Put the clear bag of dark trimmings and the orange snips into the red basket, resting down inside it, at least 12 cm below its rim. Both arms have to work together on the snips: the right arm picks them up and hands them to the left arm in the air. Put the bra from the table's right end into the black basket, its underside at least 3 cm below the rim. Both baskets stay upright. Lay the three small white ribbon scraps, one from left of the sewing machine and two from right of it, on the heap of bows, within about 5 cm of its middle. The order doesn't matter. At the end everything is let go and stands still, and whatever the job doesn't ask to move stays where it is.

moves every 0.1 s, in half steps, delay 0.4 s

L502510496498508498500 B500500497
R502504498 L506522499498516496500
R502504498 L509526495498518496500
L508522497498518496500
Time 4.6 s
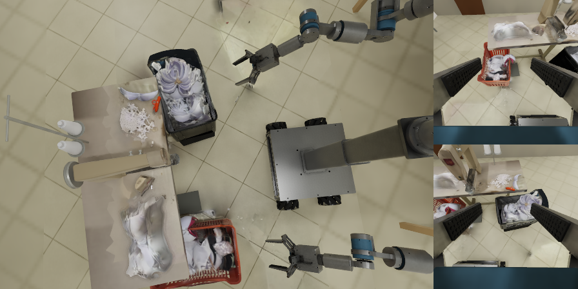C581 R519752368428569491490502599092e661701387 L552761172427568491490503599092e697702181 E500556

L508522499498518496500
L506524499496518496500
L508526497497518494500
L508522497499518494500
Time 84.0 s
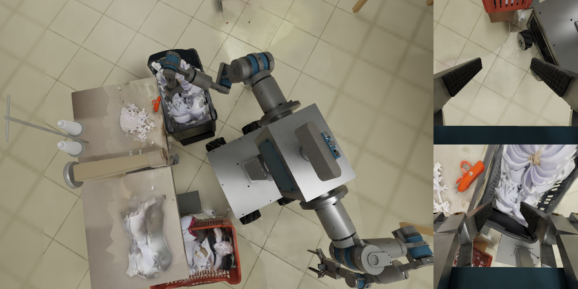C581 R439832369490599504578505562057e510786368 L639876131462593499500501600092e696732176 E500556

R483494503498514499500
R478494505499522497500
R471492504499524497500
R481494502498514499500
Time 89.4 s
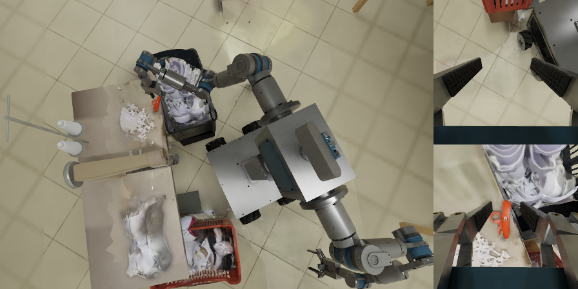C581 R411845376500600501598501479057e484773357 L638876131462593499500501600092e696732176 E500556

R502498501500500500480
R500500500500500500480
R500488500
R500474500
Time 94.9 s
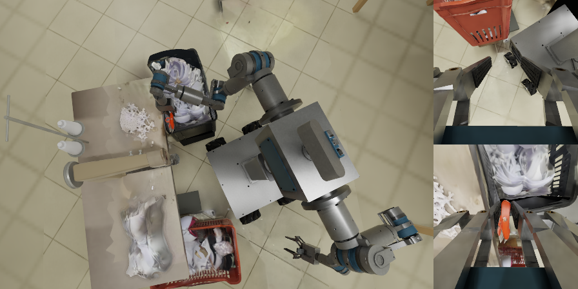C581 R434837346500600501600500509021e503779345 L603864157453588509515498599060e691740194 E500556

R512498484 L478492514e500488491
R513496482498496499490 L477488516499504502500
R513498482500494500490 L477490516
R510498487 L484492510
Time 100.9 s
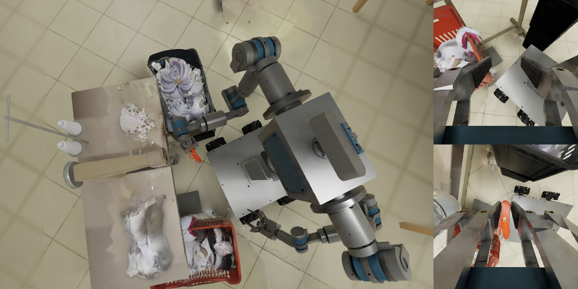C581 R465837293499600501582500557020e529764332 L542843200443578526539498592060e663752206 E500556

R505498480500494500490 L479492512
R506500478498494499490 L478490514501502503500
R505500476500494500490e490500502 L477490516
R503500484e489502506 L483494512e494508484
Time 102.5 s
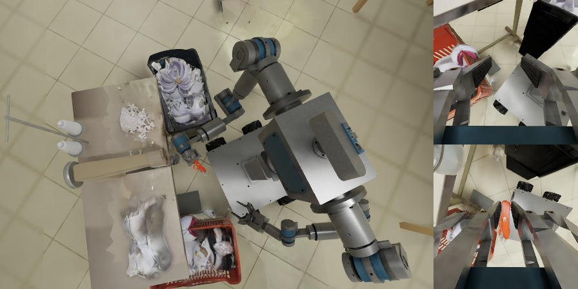C581 R470838277500600501574500568020e524763329 L526837212441575532546498589060e654759201 E500556

R504500478500494500490e485498499 L477492516500504500500
R502500477499494502490 L475492515499504502500e482512483
R502500486 L482494509e491508481
R503498484500496500490 L484496510501502503500
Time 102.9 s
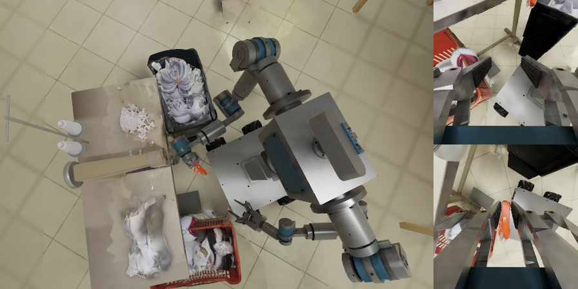C581 R471838274500600501572500570020e524762327 L523837213441574533547499588060e652760199 E500556

R505500480 L480496515
R505500476500494500490e483496494 L477494516501502503500
R505500476500494500490e479496497 L474494517
R501498485 L484496510500502500500e486508482
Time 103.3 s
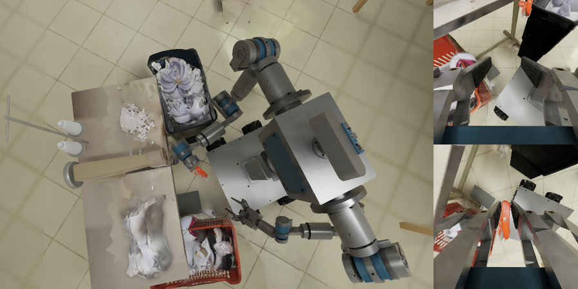C581 R471839269499600500569500572020e521762326 L518835217441573534549499587060e648762197 E500556

R501498485500496500490 L481496511499504502500e484508477
R503500479500494500490 L479498512
R505500476 L475496515501502503500
R505500476500496500490 L477494516
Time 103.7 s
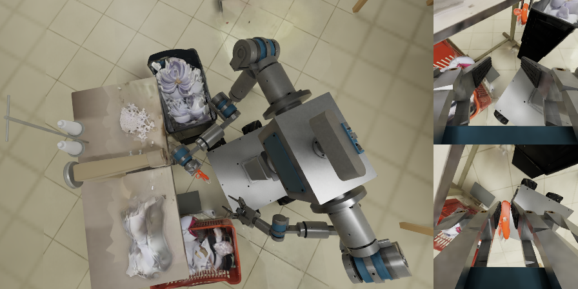C581 R472839265500600500566500575020e519761325 L514835220440572535550499586060e645763198 E500556

R503498484e483496499 L483496512502502501500
R502498486500496500490e481498502 L484496510e485506480
R501500485500494500490 L481498511499502502500e484508477
R501500483 L482500509
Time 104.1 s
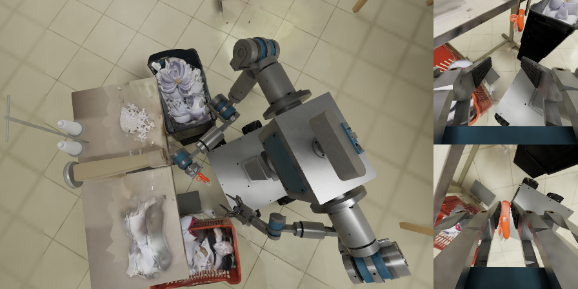C581 R473839261500600500564500577020e518759322 L510835222440572536552500585060e641765195 E500556

R503498484500496500490 L484498510499502502500
R502498486 L484498510
R502498486500496500490 L487498509502502501500
R502500490e485498504 L490498506e490504484
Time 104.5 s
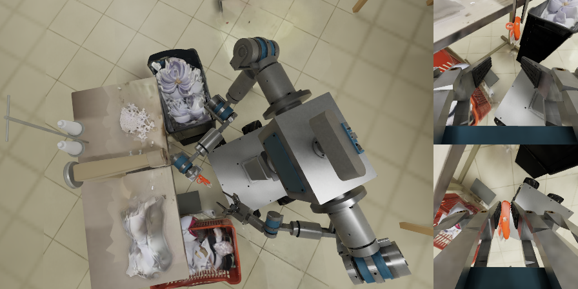C581 R473840257500600501562500579020e515758321 L505834225440571538553500585060e638766193 E500556

R502500492e483500508 L491498505
R499500493 L491498505499502502500
R500498491500498500490 L490498506
R502498492 L491498505
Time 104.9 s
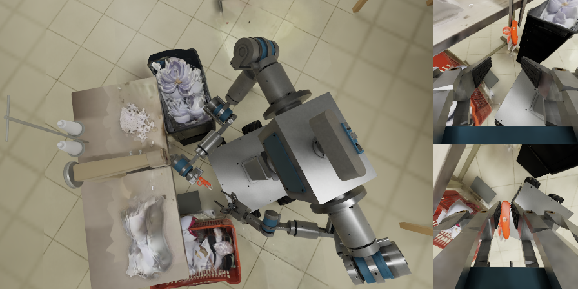C581 R474840254500600501560500580020e515757319 L503834227440570539554500584060e635767193 E500556

R502498492500498500490 L491498505
R501500494e489500506 L494498504e492502485
R501500494e486500507 L494498504500502500500e493502481
R498498495499498502490 L495500502
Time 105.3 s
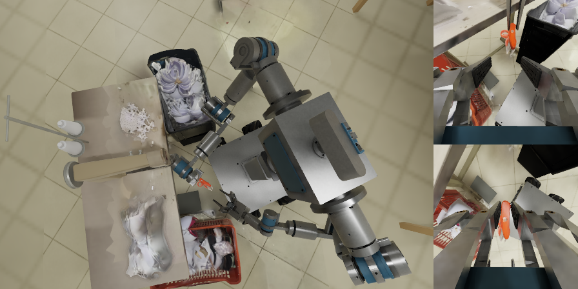C581 R474840253500600501559499581020e512756319 L501834228440570539555500584060e633767191 E500556

R501498494 L494498504
R503498495 L494498504501500503500
R501498494500498500490 L494500504
R501500494 L494500504
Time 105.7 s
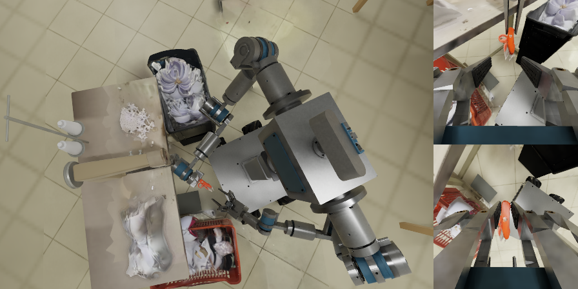C581 R475840251500600501558500581020e511756319 L499834230440569540555500583060e632768190 E500556

R500500496e486498502 L494498504
R503498495500498500490e485498504 L494498504e491502487
R500498496 L494498504500502500500e490502484
R500498496 L495498502
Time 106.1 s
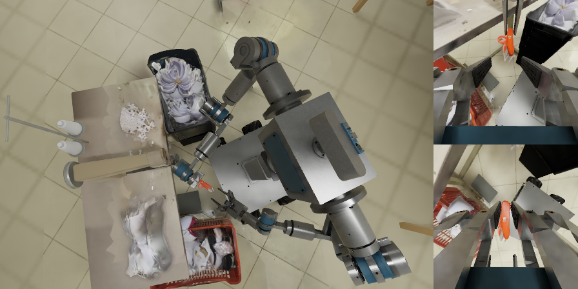C581 R475840250499600501557500582020e510756318 L498834230440569540556500583060e631768190 E500556

L497498501
hold
hold
hold
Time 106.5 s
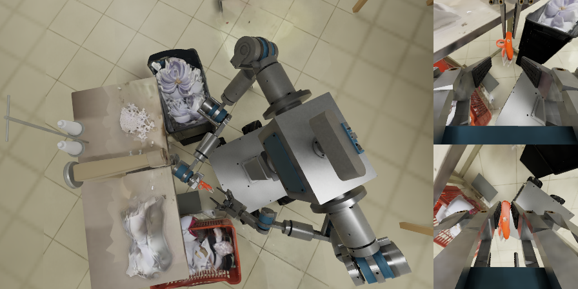C581 R475840249499600501556500583020e509755318 L497834231439568541556500583060e629768188 E500556

L493502506
L489508510500498500500
L486508511
L486506511500498500500
L489506508
L492506507499498502500
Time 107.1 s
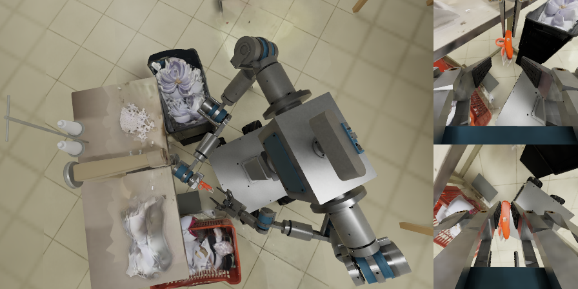C581 R475840249499600501556500583020e509755318 L496835232440569540556500583060e629768189 E500556

L493504506e495500491
L491504505e492500483
L492506503
L496502503
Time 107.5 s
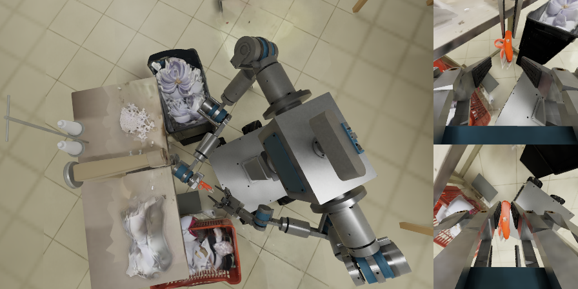C581 R475840249499600501556500583020e509755318 L494836234439569540555501583060e626768191 E500556

L496502503
L494504504
L494504504
L495502502e493500486
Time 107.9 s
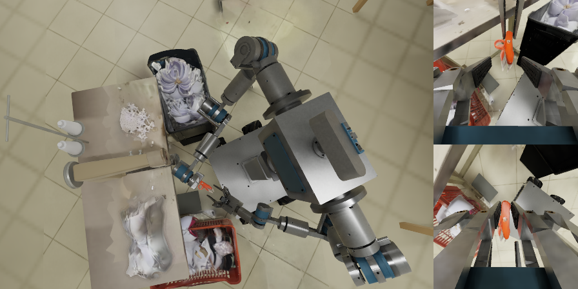C581 R475840249499600501556500583020e509755318 L492838235439569539555501584060e625768190 E500556

L496502503e494500484
L497504501
L495504502
L494504504
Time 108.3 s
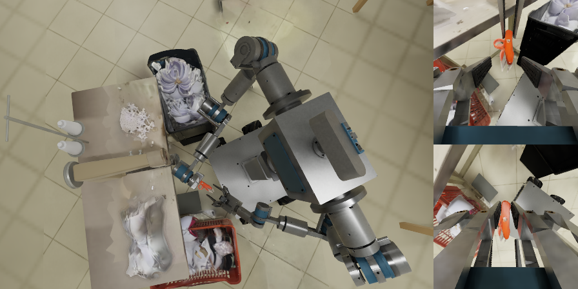C581 R475840249499600501556500583020e509755318 L491839236439569539554501584060e624769190 E500556

L495502502
L496502503
L496504503
L495504502e493500488
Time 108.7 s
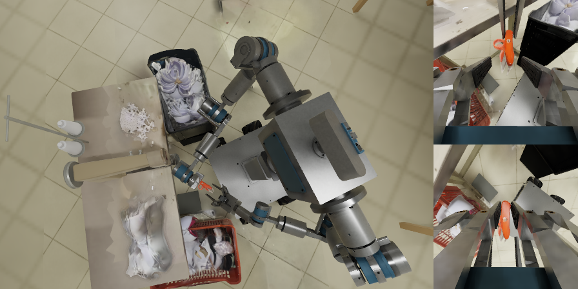C581 R475840249499600501556500583020e509755318 L491840236439569539555501584060e623769189 E500556

L495502502e492500483
L497500501500500500460
L500498500500500500460
L500498500500500500460
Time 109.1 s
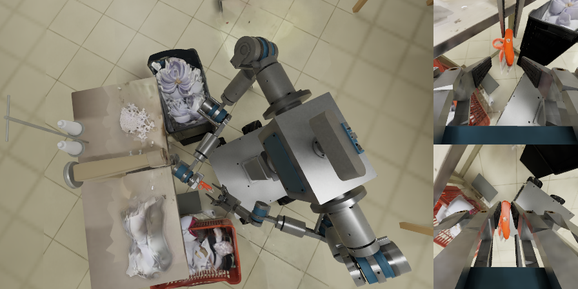C581 R475840249499600501556500583020e509755318 L490841237439569539554501584060e622769189 E500556

L500498500500500500469
L500500500500500500470
L500500500500500500470
hold
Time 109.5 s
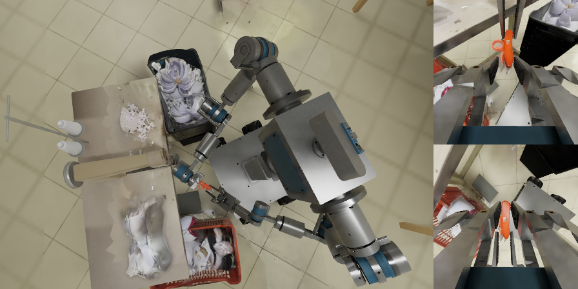C581 R475840249499600500557500582020e508755318 L489841237439569539554501584031e621769187 E500556

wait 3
R500500500500500500528
R500500500500500500528
R500498500500500500525
R499498502500500500507
R500500500
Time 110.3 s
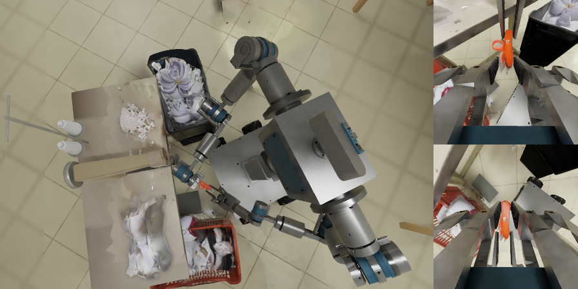C581 R475840249499600500557500582021e508755318 L489841237439569539554501584030e621769187 E500556

hold
hold
R489494506500496504500 L510498494501498498490
R479490512503490508500 L519498487501494498490
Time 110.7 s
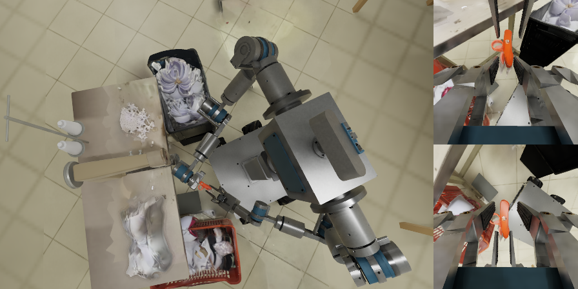C581 R475840249499600500556500583046e508755318 L489841237439568539554501584030e622769188 E500556

R475490515504488511500 L523500484499494497490
R475492515503488512500 L525500485499494497490
R482494509503492508500 L516500490
R482496505503492508500 L517502488499496497490
R477496502504490511500 L517502482499494497490
R471494500503488512500e482494505 L520502481499494497490e520496496
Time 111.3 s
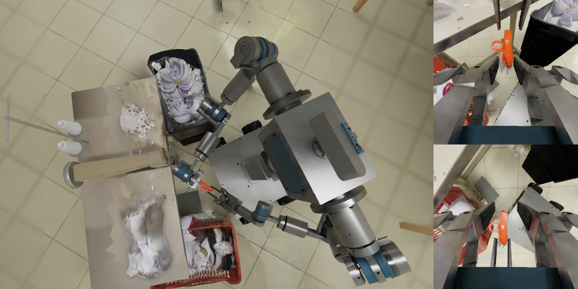C581 R471838250493600501550502586046e508755320 L492840235438569537552500586030e625769189 E500556

R470494499503488512500e480494506 L520502481499494497490e520496494
R478496499503492508500 L515502487
R480498495503492508500 L511504485499496497490
R476498491502490510500 L510506478500494496490
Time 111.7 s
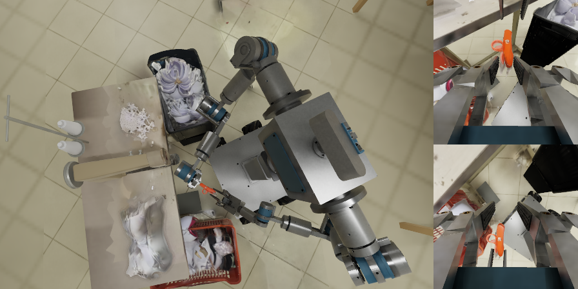C581 R467838252486599504544503590046e507756321 L496841231437570534548500588030e629768190 E500556

R474498490504490511500 L512506475500494496490
R472498489504490511500 L511506476499494497490
R480498491501492507500 L508504484
R482498491501492507500 L504506482501496498490
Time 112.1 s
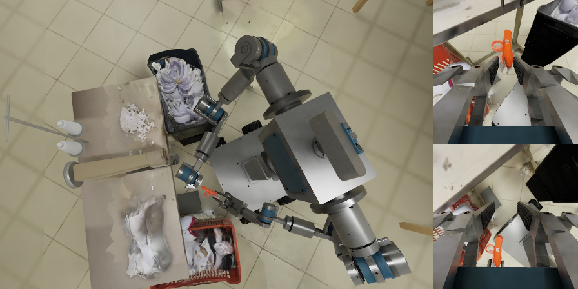C581 R462837251479598504537504593046e504755321 L498841228438571532545500589030e632768189 E500556

R476498489504490511500 L502508477501494498490
R472498489504490511500 L501510474499494497490
R473498487504488511500 L501508474499494497490
R482498491501492507500 L501506483
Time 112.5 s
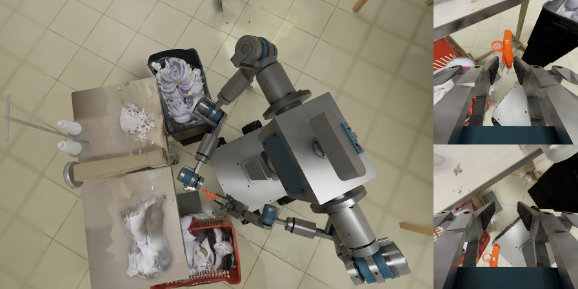C581 R457837249472596504531505595046e503754320 L500843224438573529542499591030e634767190 E500556

R482498491501494507500e487492499 L500506482499496497490
R476498489502490510500e486490496 L499508478499494497490
R471498486504488511500 L499510473499494497490
R473500487504490511500 L499510473499494497490
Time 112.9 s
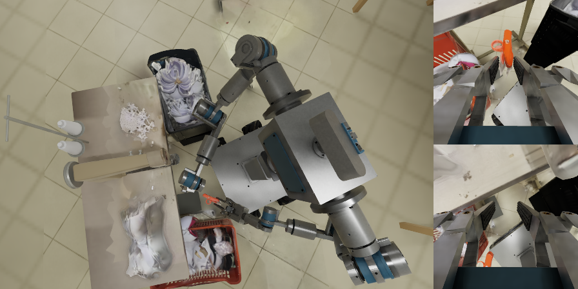C581 R452837247465594504523504597046e502753318 L501845219438574527538499592030e634767189 E500556

R482498491501494507500 L500504482
R481498493501492507500 L499504484501496498490
R475498493503490508500 L499508478501496498490
R472498489504490511500 L499510473499494497490
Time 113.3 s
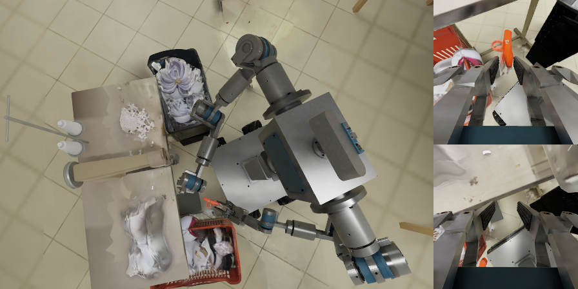C581 R447837245459591503516504599046e501752318 L501847214438575524535499594030e634767189 E500556

R472498489504490511500 L499510475499494497490
R482498491503492508500 L500508482
R481498493501494507500 L500506482499496497490
R475500493503492508500 L499508478499494497490
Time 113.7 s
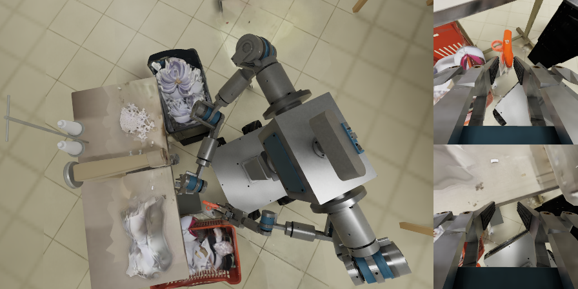C581 R442837243453588502510503599046e500751317 L501848209439576522531498595030e633767189 E500556

R470500493502490510500 L499508473499494497490
R471498491502490510500 L499508475499494497490
R482500496504494506500 L499506484
R482500496 L500506482500496500490
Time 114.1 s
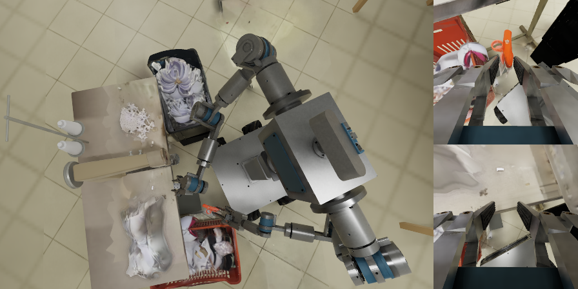C581 R439836241448586501505502600046e500751316 L500850206439577520529498596030e633767188 E500556

R476500495e504496491 L499508478501496498490
R472498494e504494491 L499510475499496497490
R472500494 L497508474499494497490
R482502496 L500506482
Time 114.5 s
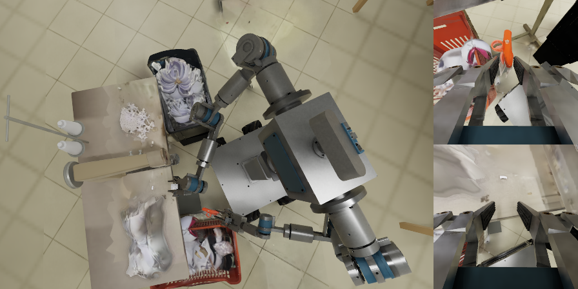C581 R433837240443582500499499600046e499750316 L500852200440578516525499597030e632767188 E500556

R480498495 L500506482501496498490
R475500497 L499508478499494497490
R472500498 L499508475499494497490
R472500498 L499508475499494497490e494500489
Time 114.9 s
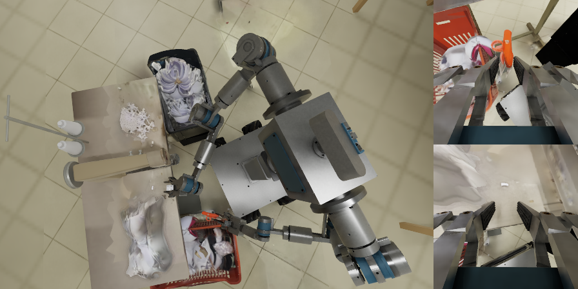C581 R427837239442582500498499600046e499748313 L500854196440579514521498598030e631768187 E500556

R481500498 L498506481
R482500496 L500506482498498499490
R475500497 L499508478499496497490
R471500495 L499510473499494497490
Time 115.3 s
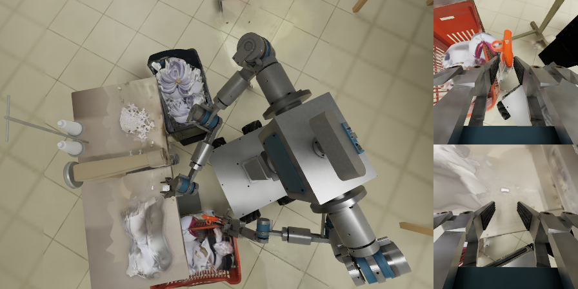C581 R422837239442582500498499600046e498746312 L500856191441580512518499598030e630768187 E500556

R470502497 L498508472501494498490
R481500498 L500506482
R486500498 L497504483499496497490
R484504497 L498508477499494497490
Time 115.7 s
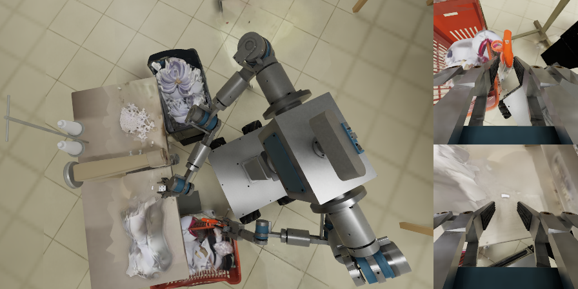C581 R417837239442582500498499600046e496744309 L499857187442581510515499599030e628768186 E500556

R481504498 L498510472499494497490
R484504497 L499510473499494497490
R490502498 L499504484
R493502497 L499504484500496500490
